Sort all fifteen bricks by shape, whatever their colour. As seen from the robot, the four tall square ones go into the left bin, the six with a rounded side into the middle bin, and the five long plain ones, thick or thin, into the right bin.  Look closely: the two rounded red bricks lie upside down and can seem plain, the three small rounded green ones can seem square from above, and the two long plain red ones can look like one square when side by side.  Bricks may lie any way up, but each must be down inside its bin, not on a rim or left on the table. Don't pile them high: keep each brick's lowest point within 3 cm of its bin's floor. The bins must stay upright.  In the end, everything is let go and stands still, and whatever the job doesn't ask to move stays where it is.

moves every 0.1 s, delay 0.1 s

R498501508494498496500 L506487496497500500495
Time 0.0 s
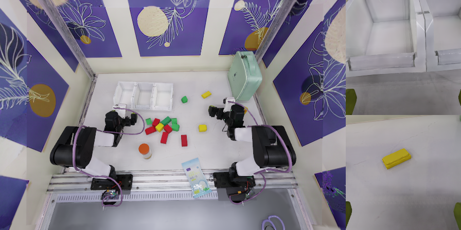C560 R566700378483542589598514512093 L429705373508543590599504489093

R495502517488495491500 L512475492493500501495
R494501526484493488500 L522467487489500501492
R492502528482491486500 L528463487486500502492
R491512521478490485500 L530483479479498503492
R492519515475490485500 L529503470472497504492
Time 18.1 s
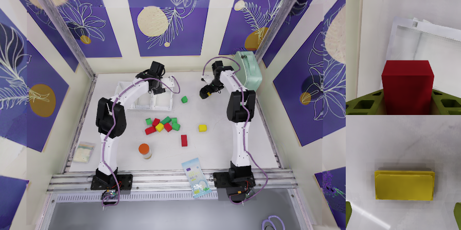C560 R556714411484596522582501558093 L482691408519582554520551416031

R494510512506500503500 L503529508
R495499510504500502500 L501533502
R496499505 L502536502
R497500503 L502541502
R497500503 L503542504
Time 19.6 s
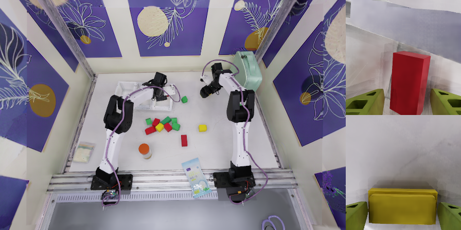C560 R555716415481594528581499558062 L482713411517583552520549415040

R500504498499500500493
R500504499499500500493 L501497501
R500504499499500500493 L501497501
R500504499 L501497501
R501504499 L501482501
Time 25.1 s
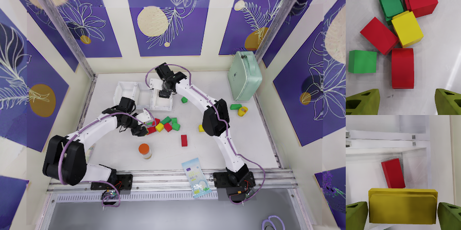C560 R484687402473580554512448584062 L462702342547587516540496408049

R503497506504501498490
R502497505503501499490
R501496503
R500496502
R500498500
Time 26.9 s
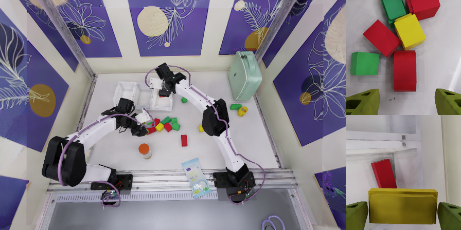C560 R483687405474577559513442581062 L462703343551584520541497409049

R489532518502500501490 L510533511507501488500
R492533512500500500490 L510538510505501491500
R495532508498500499490 L508528508502501495500
R497533508498500499490 L505517505501501497500
R497529507 L503507503
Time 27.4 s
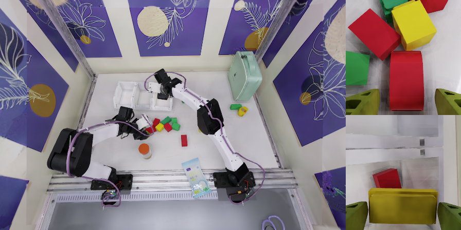C560 R480700409475578558512443582062 L463714344559578523540497409049

R497525506 L502508500499501499500
R497514505501500501514 L501509498
R499510504501500501509 L501510497
R500512502500500500506 L501509497497501500500
R501513501 L501510497497501500500
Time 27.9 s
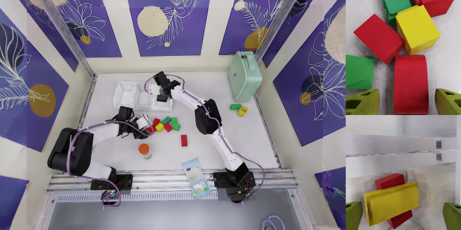C560 R479705410475578558512443581072 L464714345559577525540498408049

R502513501 L501509497497501500500
R502513501 L501508498
R502512500 L501504499
R501510500 L501501500500500499493
R501506500 L501500500501500500493
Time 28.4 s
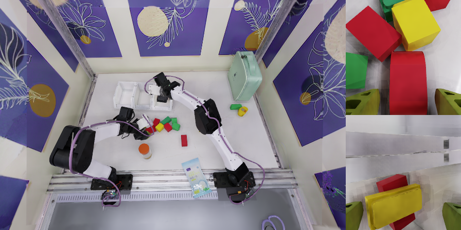C560 R479707410475578558512443582071 L464716344559577522540496408048

R501502501 L501501500500500500486
L500501499500500500486
L500501498500500500486
L500501498499500500486
L500501498499500500493
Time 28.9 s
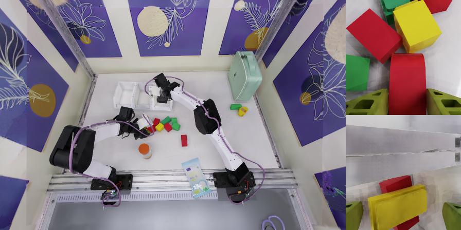C560 R479708410475578557511444582071 L464716345560577523540496408031

L500501498499500500493
R501484501501500502500 L500501498499500500493
R500469500503500503500 L500501498
R500455500505500504500 L500501498
R499441500507499505500 L500501498
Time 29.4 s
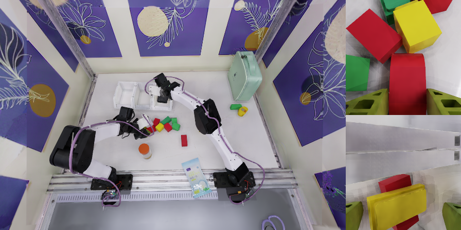C560 R479708410475578557511444582071 L464716345560577523540496408031

R499427500508499506500 L500501498
R500415500509499508500 L500501498
R500424499508499507500 L499501498
R504424498508500506500 L499501499
R508425496507500505500 L499501498
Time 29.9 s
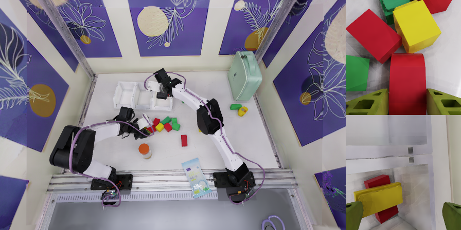C560 R479697411472574562513439578071 L464716345560577523540496408031

R519428493504500502500 L499501499
R529428491503500500500
R540437488501501496500 L499488499
R546448485498501494500 L499474499
R549463482495501491493 L500460500
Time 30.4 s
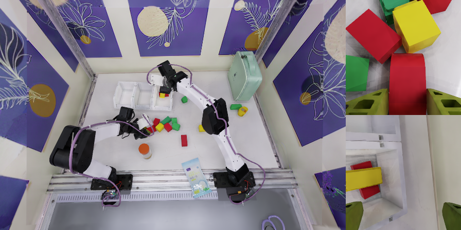C560 R486683411474573564513437577071 L464715344560577522540495408031

R551479479492501489493 L500448504
R552491477490501487486 L501441508504500500490
R553496475489501486486 L501442506503500500490
R552495475490501487486 L498448511504501503490
R552491475491501487490 L496453517505502505490
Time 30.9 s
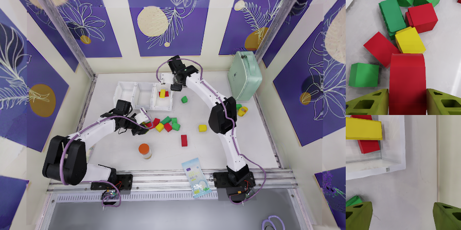C560 R503682409484581556507444582052 L464701344560577521540494408031

R553489476492501487494 L493462528508504509490
R553488477492501487500 L489471536511505512490
R553489477492501487500 L485483542511505515490
R553490477491501487500 L483488544511505517490
R553491475491501486500 L483486546512505518490
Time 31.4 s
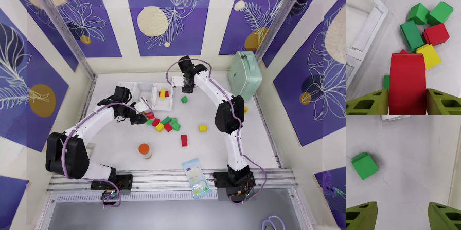C560 R520687405497588547502453588045 L463690355556580523534503406031

R553491475490501486500 L483484548513505518490
R553491473490501486500 L482484548513506518490
R553491474490501486500 L481484548513506519490
R553492473490501486500 L481485547512506519490
R553491473490501486500 L481485547512506519490
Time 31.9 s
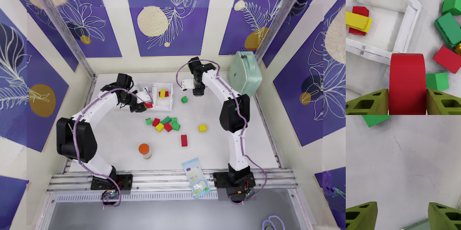C560 R538691402510592537499463593045 L460687371545585528525519405031

R552491473489500486500 L480486547512506519490
R552490472489500486500 L479488547511506520490
R552490472489500486500 L479492547511506520490
R552491471488500486500 L479495547510506520490
R552490471488500486500 L479501546510505520490
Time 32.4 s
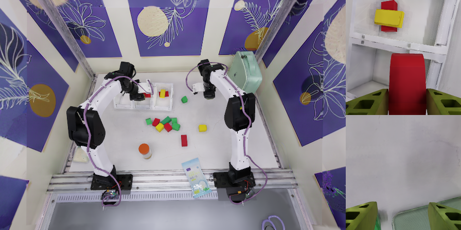C560 R556696398523594527496474596045 L457684388533588535512533406031

R551490472488500486500 L479504546510505520490
R551491471487500486500 L482501533508503516490
R551492471487500486500 L484496521506502512490
R548493471487500486500 L487491513505500509490
R542493471487500487500 L489488511505499507490
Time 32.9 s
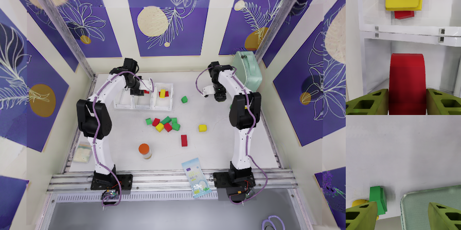C560 R574699395535592517496483599045 L454689399523590537500538407031

R535492473487499489500 L490489511505499506490
R524490476489499492500 L490491510504498505490
R521492476489499492500 L492493509504499504490
R519494476489499493500 L494496506502499503490
R519495475489499493500 L496500503
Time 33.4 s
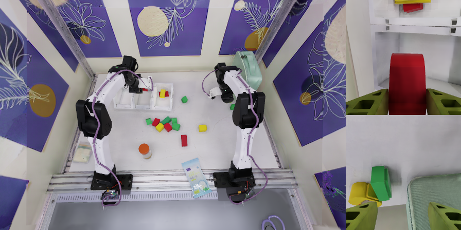C560 R584700393542590512496489599045 L452686401519589541499542409031

R518495476489500493500
R516494477489500494500
R515494479490500494500
R515495478489500494500
R515496478489500494500
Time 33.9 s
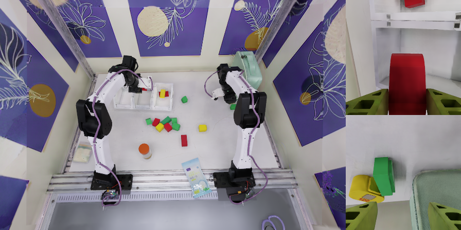C560 R588700392545589510496491600045 L451686402517590541498542409031

R512496478489499495500
R509497478489499495500
R507497479490499496500
R506497479490500496500
R506497479490500496500
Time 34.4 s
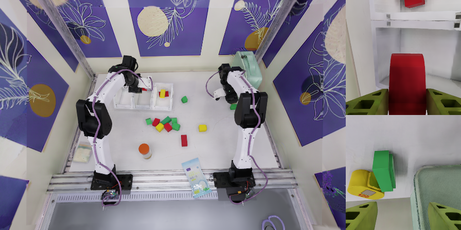C560 R590700392546588509495492600045 L451686402517590541498542409031

R506497479490500496500
R505497480491500497500
R503498483492500498500
R502498487494500499500
R501498491496500499500
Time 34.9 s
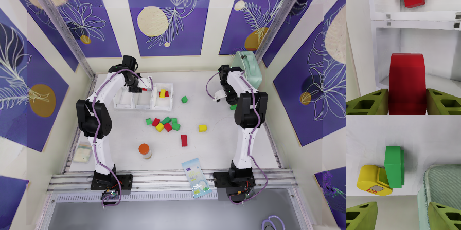C560 R591700388549587504495499600045 L451686402517590541498542409031

R500498495
R500498498
hold
hold
R499499502
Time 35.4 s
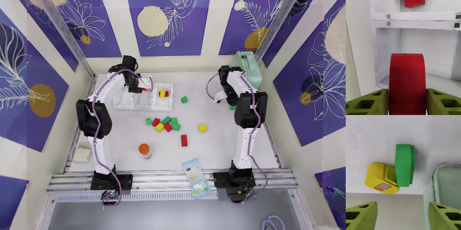C560 R592699386550587501495502600044 L451686402517590541498542409031

R499499502
R499499502
hold
R499499501
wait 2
L504501511
L506502523
L507511529
L506522524
L504534511
R500499502 L503537504
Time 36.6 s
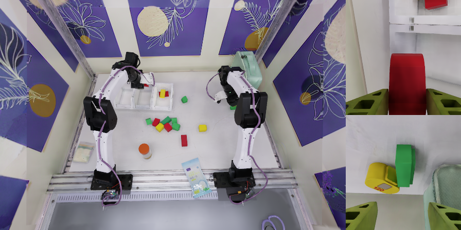C560 R592700386550587500495502600044 L452689411517589542499543410031

R500498502 L502537502
R500498502 L502541502
R500498502 L503541504
R500498502 L503541505503500499490
R500498502 L503535506504500499490
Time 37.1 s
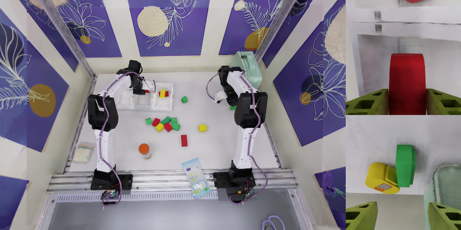C560 R592700386550587500495502600044 L452702410517591539498539408031

R500499502 L503531505503500499490
R500498502 L503520506503500499514
R500498502 L503512505503500499509
R500499502 L503509503502500499506
R500499502 L502510500
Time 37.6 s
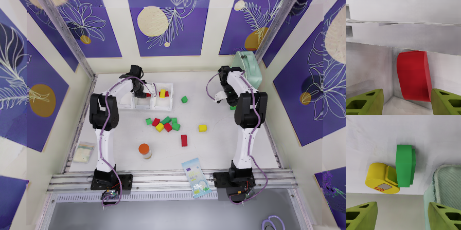C560 R592700386550587500495502600044 L452709412517590541498542409041

R499499502 L502510498
R500499502 L502511498
R500499502 L502509498
R500499501 L502491500
R500499501 L502475500
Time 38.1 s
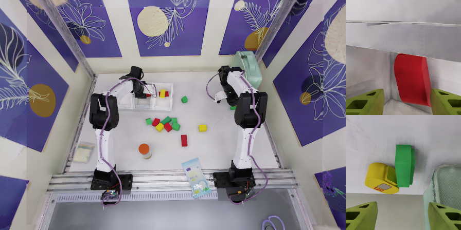C560 R592700386550587501495502600044 L452711411517589541498542409040

L502461500
L502448500
L504444496
L505445490
L509447483496500499500
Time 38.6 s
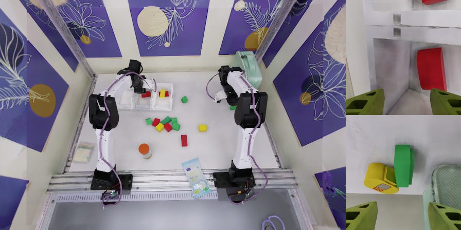C560 R592700386550587501495502600044 L453700414518589543499544410040

L513446480495500499500
L522453473494500498500
L531464467492500497500
L536481460490500497520
L537484459490500497520
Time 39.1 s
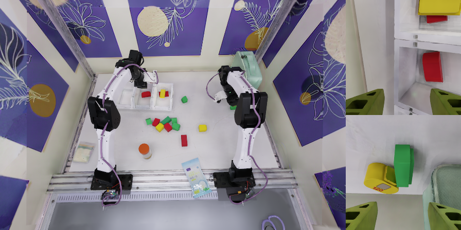C560 R592699386550587501495502600044 L459685410519589540499541409044

L536484461492499496511
L535482462494498496500
L534482462494498496500
L534481461495498495500
L534479461496498495500
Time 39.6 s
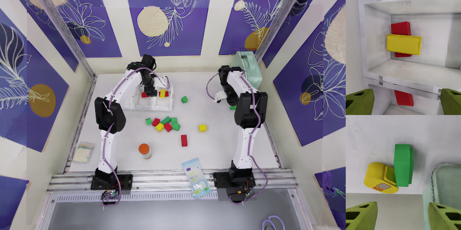C560 R592699386550587501495501600044 L474689399522593530500530405059

L534478461496498495500
L535477464497498494500
L534477465497498494500
L533479465496498494500
L534479466496498494500
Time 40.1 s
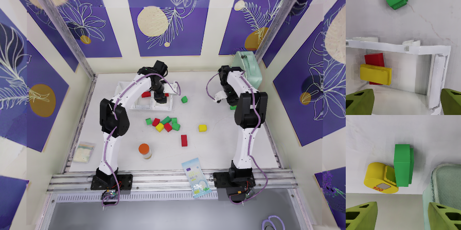C560 R592699386550587501495501600044 L488691388526594522501523403059

L534481466496498494500
L533484464496498495500
L533488464495498495500
L533489466496498495500
L534488469497497494500
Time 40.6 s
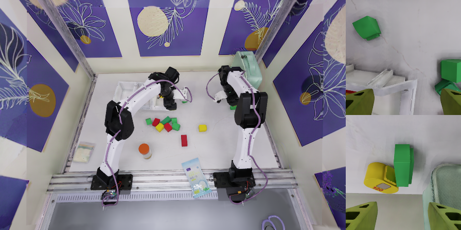C560 R592699386550587501495501600044 L502693377529595515503515401059

L534490470497497494500
L535491471496498494500
L536493471496498494500
L536496472495498494500
L537501472495498495500
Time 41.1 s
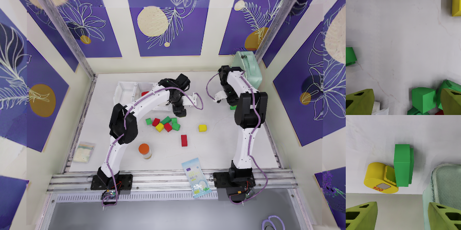C560 R592699386550587501495501600044 L515694366533594510504509401059

L537505472494498495500
L538508473494498496500
L536507475494498496500
L533503478495498496500
L529497483497499495500
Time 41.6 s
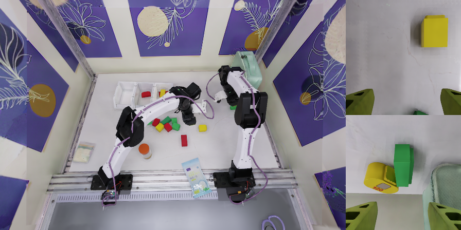C560 R592699386550587501495501600044 L527700355536593503506501400059

L521492490499499495500
L519491492499499496500
L518492493499499496500
L518494491499500497500
L516495489
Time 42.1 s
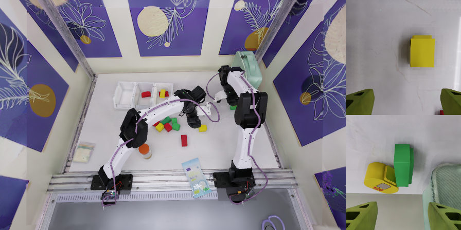C560 R592699386550587501495501600044 L533701352539592501507498400059

L516494490
L515493491500500497500
L515493492499500497500
L514494493
L512494494
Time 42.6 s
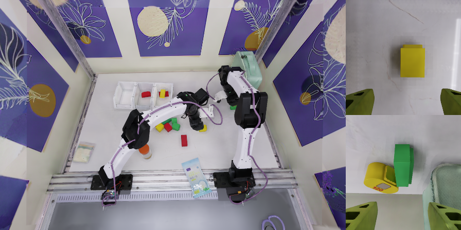C560 R592699386550587501495501600044 L536702349539592500507496400059

L510493495
L509491495
L508490496
L507491496
L507491496
